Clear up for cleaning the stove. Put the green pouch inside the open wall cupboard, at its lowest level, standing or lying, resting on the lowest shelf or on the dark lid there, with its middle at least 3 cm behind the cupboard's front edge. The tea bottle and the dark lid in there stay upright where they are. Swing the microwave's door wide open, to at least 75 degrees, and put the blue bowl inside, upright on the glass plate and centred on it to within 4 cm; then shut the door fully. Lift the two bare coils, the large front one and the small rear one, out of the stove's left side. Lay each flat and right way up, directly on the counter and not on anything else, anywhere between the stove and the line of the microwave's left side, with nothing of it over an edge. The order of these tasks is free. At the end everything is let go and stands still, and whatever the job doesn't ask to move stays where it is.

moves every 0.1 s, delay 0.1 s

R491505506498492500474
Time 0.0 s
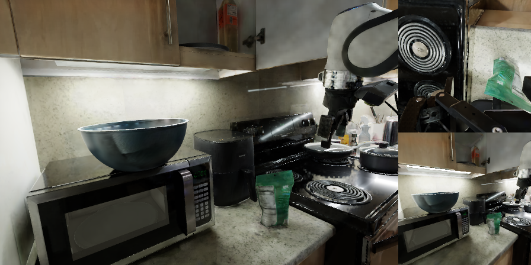C510 R600537392510596527418523447088e636450266

R483511512496485499474
R474516518494478499476
R470517524493476500486
R468518527492475500495
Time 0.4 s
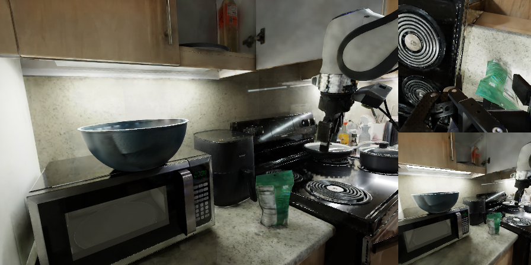C510 R594542394507597524431522431061e635448273

R468517529492474499500
R468517530492474499500
R468517530492474499500
R468517531493474500500
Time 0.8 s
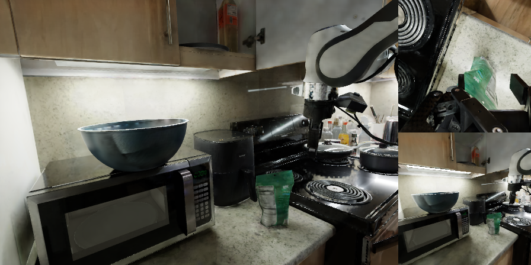C510 R587547399503598517449517415061e631446284

R468516531493474500500
R468516531493474499500
R468516531493473499500
R470516528493475499500
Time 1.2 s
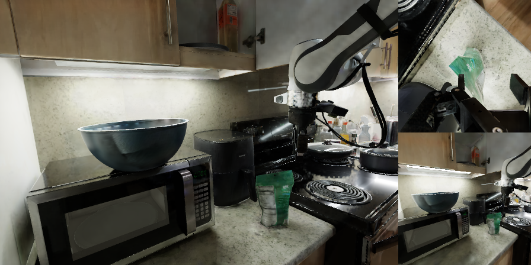C510 R578552405500599511474511404061e624446296

R474514525493478499500
R478511521494481499500
R485505516495487499500
R488503513496490499500
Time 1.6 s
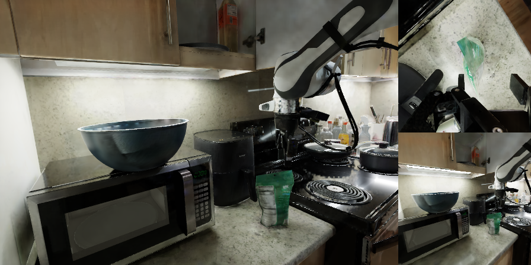C510 R571557411500600506493506400061e617447305

R490501510496491499500
R490501509496491500500
R490501508496492500500
R490501508496492500500
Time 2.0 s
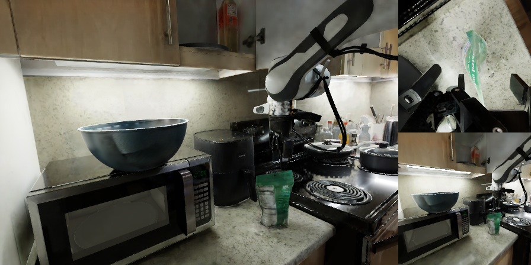C510 R569558413500600504502504400061e614449309

R490502508496493500500
R490502508496493500500
R492500506497495500500
R494499505498496500500
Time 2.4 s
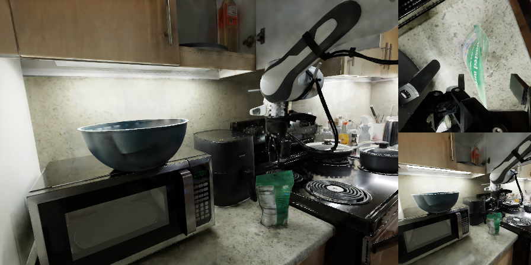C510 R567559415501600502508502400061e611450311

R496497503
R497497501
R497496501
R497496501
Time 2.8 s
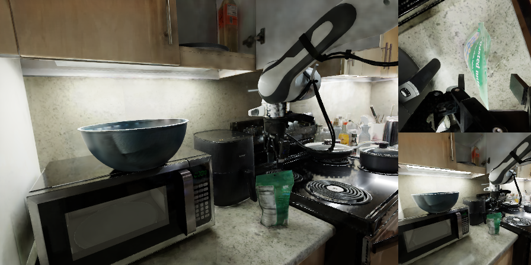C510 R566560415501600502509501400061e610450312

R497497501
R498498501
hold
hold
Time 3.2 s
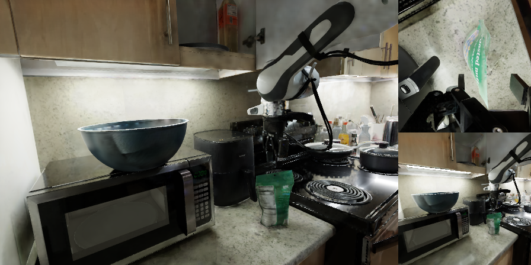C510 R565559415501600500510500401061e610450313

hold
hold
hold
hold
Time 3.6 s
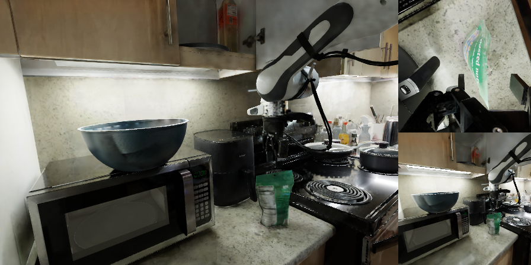C510 R566559415501600500510500401061e609451314

R500514500
R500527500
R499537500500499500500
R499540502
R499537502
R499525502
